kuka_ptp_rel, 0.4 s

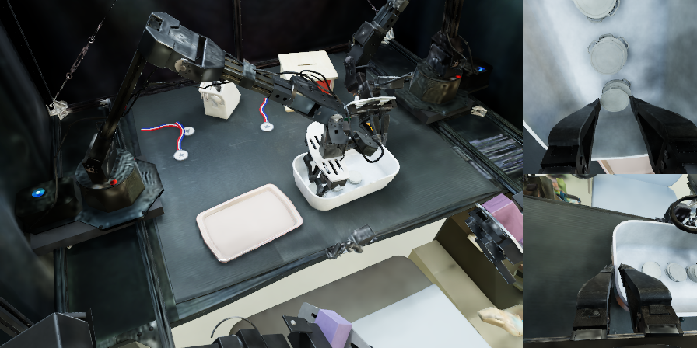R joints -10 12 46 71 65 -160, -144 -167 72, -86 8 -51, -3 98 20, 5. L joints -22 34 -7 0 64 -14, -171 29 29, 1 1 -100, -99 14 -1, 36. Camera -635 377 680, 62 -28 -73, -41 -91 0

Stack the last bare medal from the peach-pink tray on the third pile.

R: GRIP(0.9)
L: PTP_REL {A1 0.01, A2 -0.08, A3 0.35, A4 0.00, A5 -0.34, A6 0.06}
L: GRIP(25.2)
